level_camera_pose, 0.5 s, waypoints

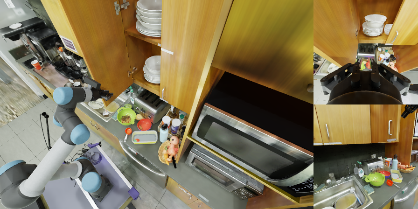R -292 653 611, 41 64 65, 83 3 -55, 28. Camera 1316, 0 78 63, 100 0 0
R427663403541564565583503445028

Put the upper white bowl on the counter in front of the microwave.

R466653439505560580597516482028
